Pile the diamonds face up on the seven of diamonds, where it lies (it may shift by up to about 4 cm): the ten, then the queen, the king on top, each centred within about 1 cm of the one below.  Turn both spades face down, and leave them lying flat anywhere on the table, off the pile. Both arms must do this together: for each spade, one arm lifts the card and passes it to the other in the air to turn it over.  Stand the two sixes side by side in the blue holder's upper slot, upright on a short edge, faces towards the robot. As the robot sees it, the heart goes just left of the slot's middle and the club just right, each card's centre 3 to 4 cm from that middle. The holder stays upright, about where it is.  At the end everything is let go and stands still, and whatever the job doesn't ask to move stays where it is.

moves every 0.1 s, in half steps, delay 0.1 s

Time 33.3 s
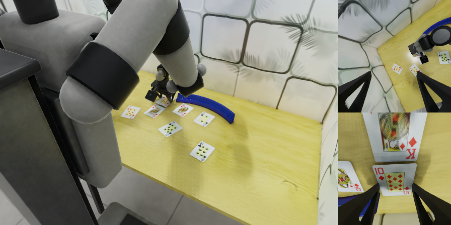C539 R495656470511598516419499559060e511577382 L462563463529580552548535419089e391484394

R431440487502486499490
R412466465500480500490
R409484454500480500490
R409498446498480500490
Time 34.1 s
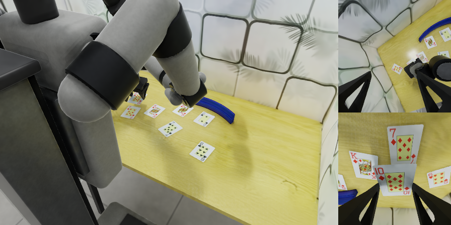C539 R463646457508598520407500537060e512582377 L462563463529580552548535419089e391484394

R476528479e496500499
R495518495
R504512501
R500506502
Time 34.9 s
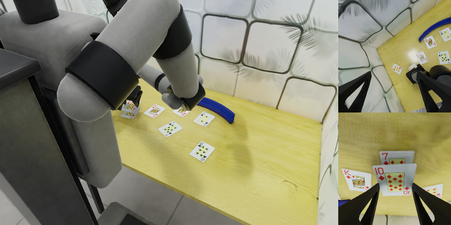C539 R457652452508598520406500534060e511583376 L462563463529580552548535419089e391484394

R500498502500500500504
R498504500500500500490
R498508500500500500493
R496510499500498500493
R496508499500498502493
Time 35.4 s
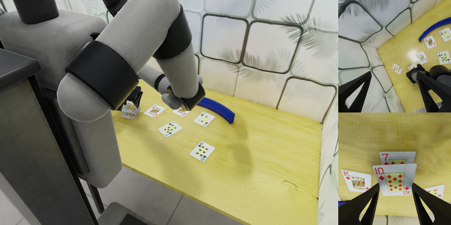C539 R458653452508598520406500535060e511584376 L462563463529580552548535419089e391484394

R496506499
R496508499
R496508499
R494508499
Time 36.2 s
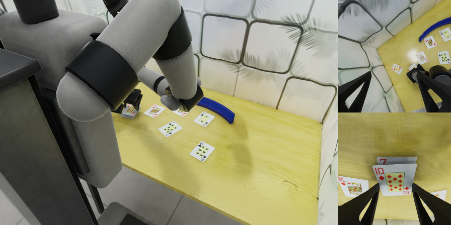C539 R457657452507598520406500534060e509585376 L462563463529580552548535419089e391484394

R494508499
R495504497
R497504497
R496502499
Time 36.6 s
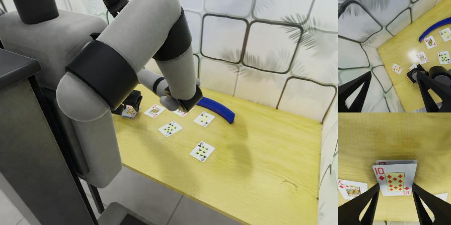C539 R457658452507598520406500534060e509585376 L462563463529580552548535419089e391484394

hold
hold
hold
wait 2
R500500500500500500516
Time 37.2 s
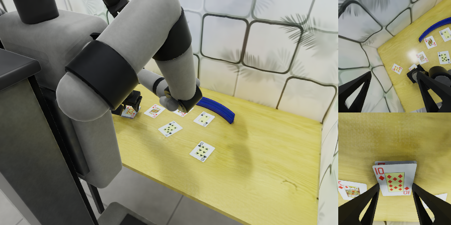C539 R456659452507598520406500534060e509585376 L462563463529580552548535419089e391484394

R500502500500500500516
R500502500500500500512
hold
hold
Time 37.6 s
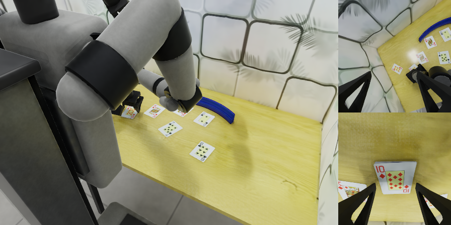C539 R456659451507598520406500534074e509585376 L462563463529580552548535419089e391484394

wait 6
R500486500
R500472500
R512444501500502500500
R525424500498506500500
R577444505494514499500
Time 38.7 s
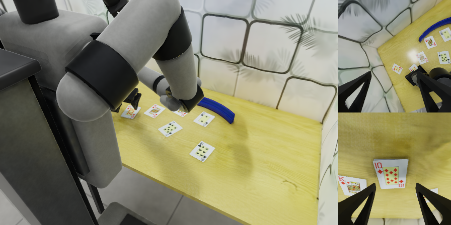C539 R455652451505598519406498533074e511584375 L462563463529580552548535419089e391484394

R613472508491520502500
R637496504487522501500
R633502497487520501500e551458486
R624498501489520503500e544456491
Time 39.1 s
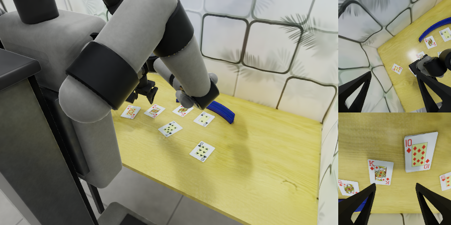C539 R475647452505599513411499546074e520579372 L462563463529580552548535419089e391484394

R626492508491520504500
R629494506490520506500
R625498503490520506500
R613514502490520506500
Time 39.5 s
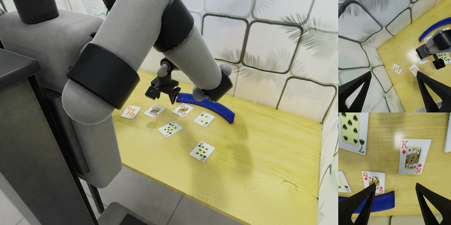C539 R499647453503600505418500557074e526573371 L462563463529580552548535419089e391484394

R600526503492518506500
R553540501495510503500
R509542506
R483526510
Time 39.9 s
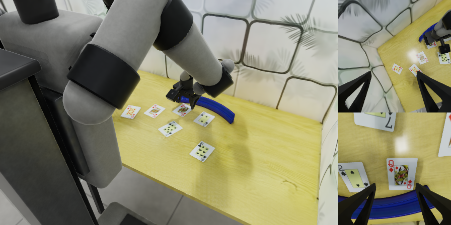C539 R518654452502600499425502566074e526571373 L462563463529580552548535419089e391484394

R488514505
R503506503
R508506500
R504504499
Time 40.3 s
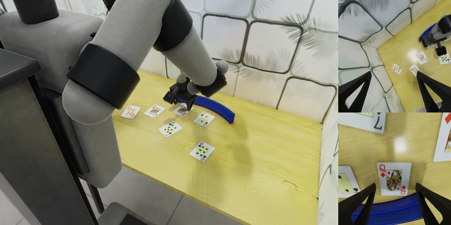C539 R515657454501600500424501565074e524572375 L462563463529580552548535419089e391484394

hold
hold
hold
hold
hold
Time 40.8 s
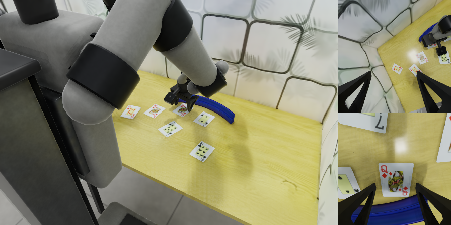C539 R515657453501600500424501565074e524572375 L462563463529580552548535419089e391484394

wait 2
R500504500
R500508500
R500510500
R498508500
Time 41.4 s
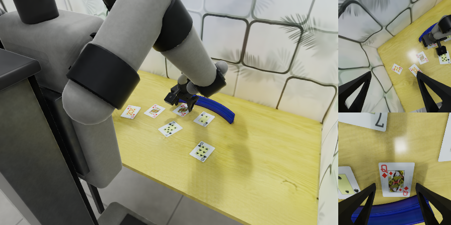C539 R516658453501600500424501565074e523573376 L462563463529580552548535419089e391484394

R498506500
R498506501
R500508500
R498506500
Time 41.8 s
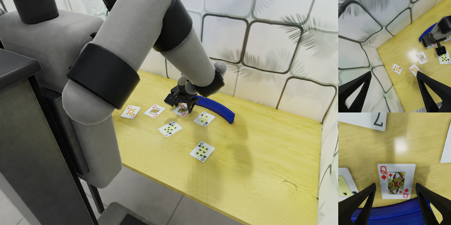C539 R516660454501600500424501565074e523573376 L462563463529580552548535419089e391484394

R498504500
R498504500
hold
R498504500
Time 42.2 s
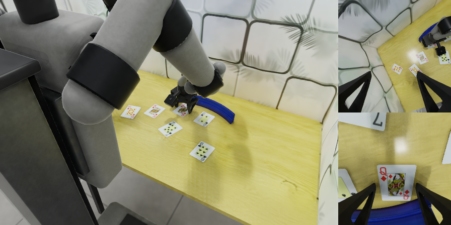C539 R516660453501600500424501565074e522573376 L462563463529580552548535419089e391484394

hold
R500504500
R498504500500500502478
R498504500500500502478
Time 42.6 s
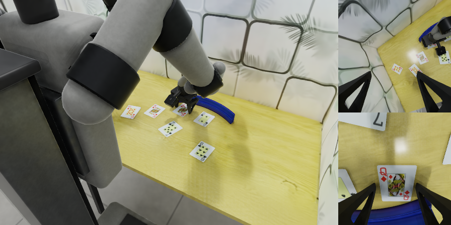C539 R516660454501600500424500564070e522573377 L462563463529580552548535419089e391484394

R500498498500500500488
R500498498500500500494
R500498498500500500494
R498498500500500500494
R498498500500500500504
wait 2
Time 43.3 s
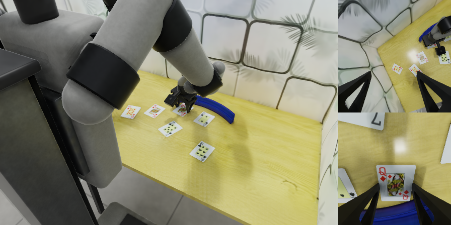C539 R515660454500600501424500564060e522573377 L462563463529580552548535419089e391484394

hold
hold
hold
R499488496
R498476491
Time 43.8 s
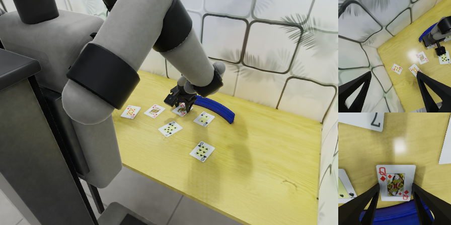C539 R515660454499600501423499564060e523573376 L462563463529580552548535419089e391484394

R496452484
R496434476
R461440484500492498500
R432452499501484496500
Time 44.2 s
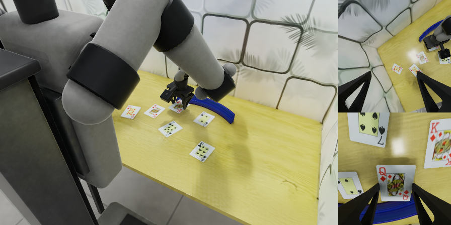C539 R510651450498600500422499563060e528572371 L462563463529580552548535419089e391484394

R401474510500478498500
R383482520502476500500
R383488522502478500500
R384486524502478500500
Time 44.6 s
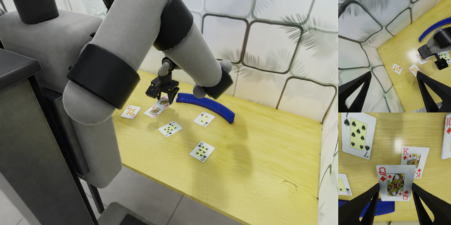C539 R492646451499600500414499551060e525572373 L462563463529580552548535419089e391484394

R386488525500478498500
R390492519500478498500e443488554
R391496515500478498500e441484551
R395496516502478500500
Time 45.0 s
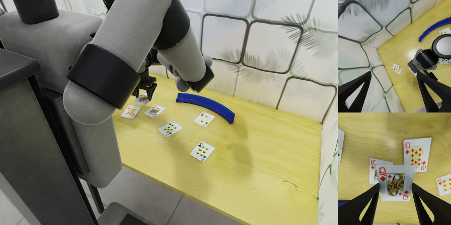C539 R469645453499600499407500537060e515572382 L462563463529580552548535419089e391484394

R432506516504488501500
R463526499502494500500
R492530490
R505528489
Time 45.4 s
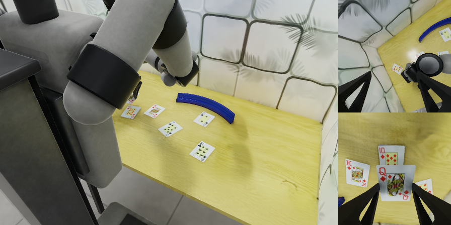C539 R456645455499600501404498529060e507572387 L462563463529580552548535419089e391484394

R502512499
R502510499
R504508499e501490504
R504506501e501490504
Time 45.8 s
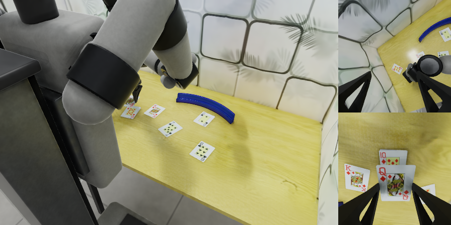C539 R455648453499600500404499529060e507573386 L462563463529580552548535419089e391484394

R508504502
R506498508
R504498507
R504498507
R503498505
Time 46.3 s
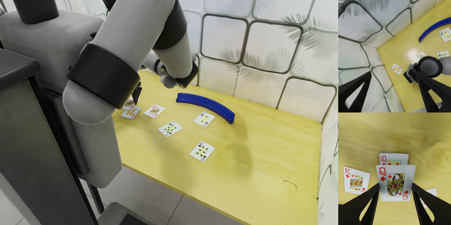C539 R456650452500600500404500528060e507573386 L462563463529580552548535419089e391484394

hold
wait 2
R500506498
R501512496
R500518494
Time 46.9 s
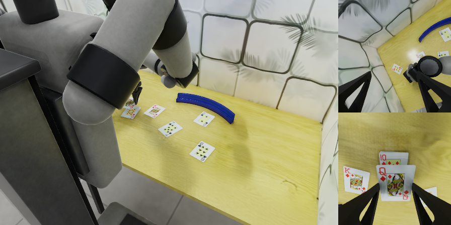C539 R456649453499600500404499529060e507573386 L462563463529580552548535419089e391484394

R501516494
R501514494
R500514494
R500518492
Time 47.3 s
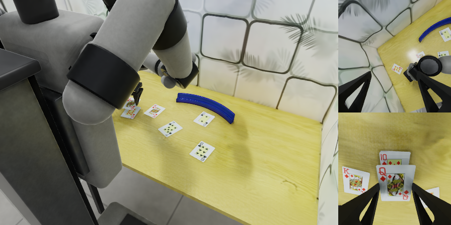C539 R457651453499600501404499529060e507573386 L462563463529580552548535419089e391484394

R499518489
R499516489
R500516492
R500516492
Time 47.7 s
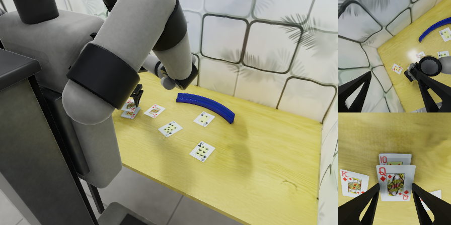C539 R457653453499600501404499530060e506574386 L462563463529580552548535419089e391484394

R501516490
R498514491
R498514491
R499516489
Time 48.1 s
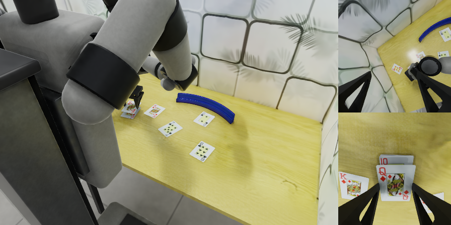C539 R457655452499600501405499530060e506574386 L462563463529580552548535419089e391484394

R499516489
R498514491
R500512492
R500510494
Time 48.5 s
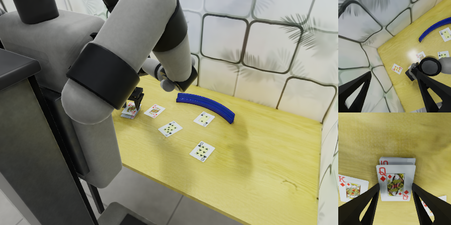C539 R457657451499600501405499530060e506575385 L462563463529580552548535419089e391484394

R500508494
R500506494
R498504493
R497504495
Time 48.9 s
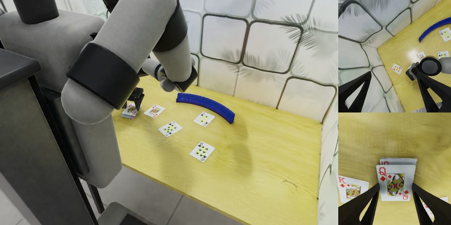C539 R457657451499600500405499530060e506575385 L462563463529580552548535419089e391484394

R497504495
hold
hold
R500500500500500500517
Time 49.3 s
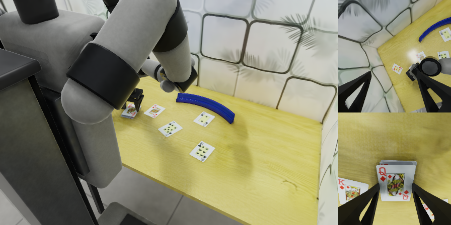C539 R457658450500600500404500529060e506575385 L462563463529580552548535419089e391484394

R500500500500500500517
R500500500500500500511
hold
hold
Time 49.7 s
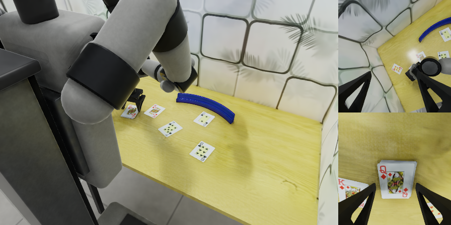C539 R457658450500600500404500529074e506575385 L462563463529580552548535419089e391484394

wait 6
R500490500
R500478500
R501452502
R510438501500502500500
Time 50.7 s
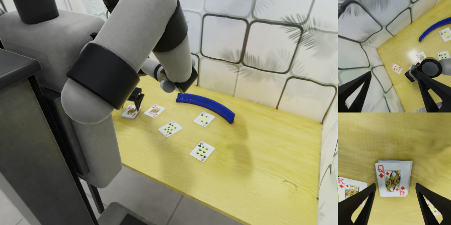C539 R455655450498600500404498529074e507575384 L462563463529580552548535419089e391484394

R550446507500516498500
R585464507500528498500
R614488506499534498500
R619498504499534498500
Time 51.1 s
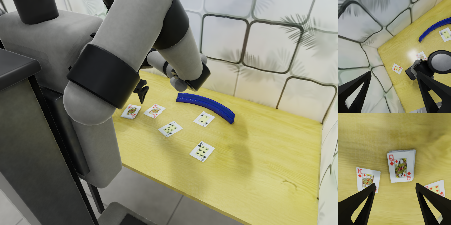C539 R465646451499600501408498540074e515572381 L462563463529580552548535419089e391484394

R594520503500528500500
R571536506500524500500
R538544504500514502500
R510544501
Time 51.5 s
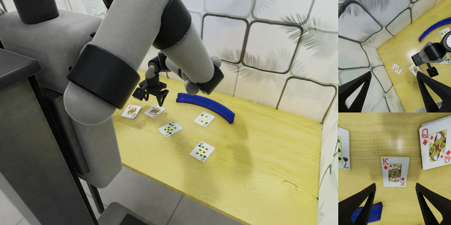C539 R484651452501600500418501557074e521572377 L462563463529580552548535419089e391484394

R498528500
R493512504
R494504507
R499506506
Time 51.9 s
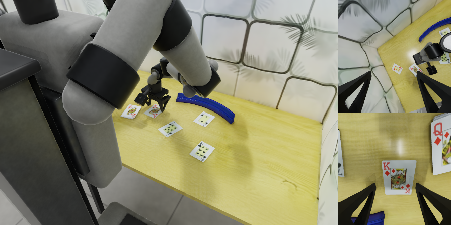C539 R484657452500600500418500558074e520574377 L462563463529580552548535419089e391484394

R500504502
hold
hold
R500498502
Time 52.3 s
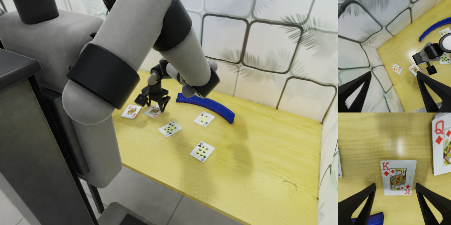C539 R484657452500600500418500558074e519574377 L462563463529580552548535419089e391484394

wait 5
R500502502
R500506500
R500510500
R498508501
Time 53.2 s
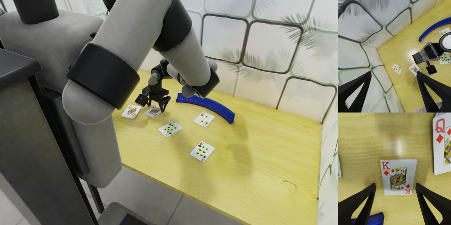C539 R485658452500600500418500558074e519574377 L462563463529580552548535419089e391484394

R498508501
R498508501
R498508501
R498506500
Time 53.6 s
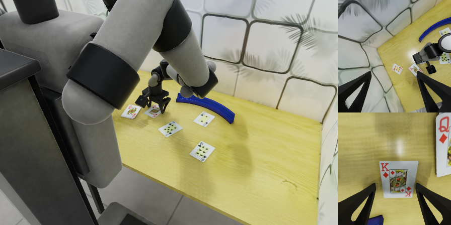C539 R485660452500600500418500558074e518575377 L462563463529580552548535419089e391484394

R498502501
R498502501
R498504501
R498504501
hold
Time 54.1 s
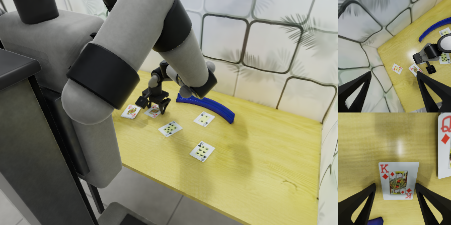C539 R485661452500600500418500558074e518575378 L462563463529580552548535419089e391484394

R498504500
R498504500500500498478
R498504500500500498478
R498502500500500500487
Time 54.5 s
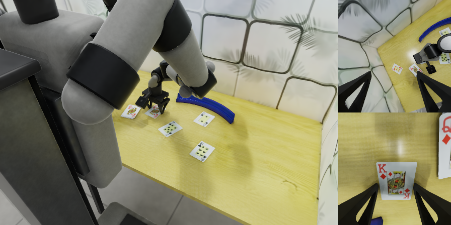C539 R485661452500600500418500557063e518575378 L462563463529580552548535419089e391484394

R498502500500500500494
R498502500500500500494
R498502500500500500494
R498502500500500500504
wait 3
R498488500
R498474500
R493440502500498500500
R487418501499494498500
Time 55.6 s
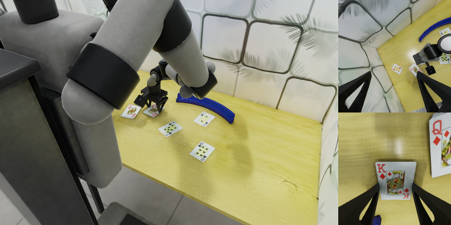C539 R482658452498600501418498557060e518575378 L462563463529580552548535419089e391484394

R453426515501480496500
R414446523500466498500
R385466522500458500500
R377474520500458500500
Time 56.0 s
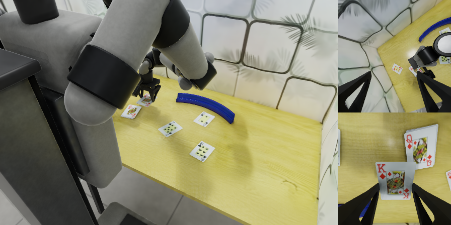C539 R472646455499600500411499545060e516571382 L462563463529580552548535419089e391484394

R424502507500474498500
R461524492501488496500
R493528488
R506526485
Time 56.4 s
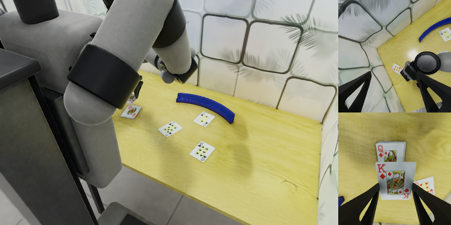C539 R456646457499600501405498530060e506570388 L462563463529580552548535419089e391484394

R501510494
R501506496
hold
hold
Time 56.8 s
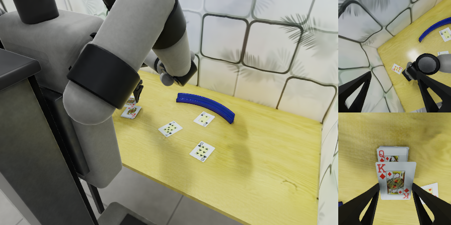C539 R457649455499600501404499530060e506572387 L462563463529580552548535419089e391484394

R503502497
R503502497
hold
hold
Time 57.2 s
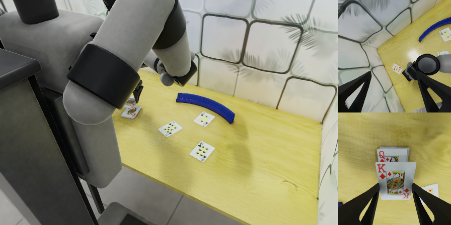C539 R457649455500600500404500530060e506572387 L462563463529580552548535419089e391484394

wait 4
R500506498
R501512496
R501516494
R500514494
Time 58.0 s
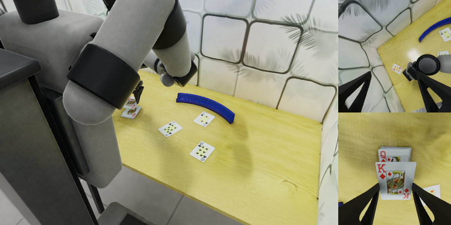C539 R457650455500600501404500529060e506572387 L462563463529580552548535419089e391484394

R500514494
R501514494
R501514494
R503516495
